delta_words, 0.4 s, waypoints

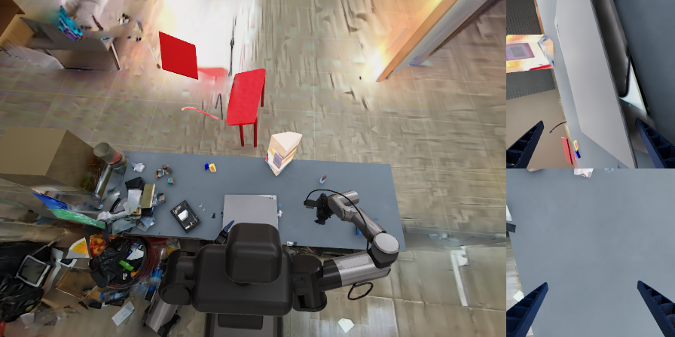R 344 1243 258, -17 98 3, 17 0 99, 101. L -134 1326 184, 46 47 75, -24 88 -40, 101. Camera 1395, 0 92 38, 100 0 0

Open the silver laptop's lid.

R right 0 open 1 L left 1 up 62 away 16 tipaway 1
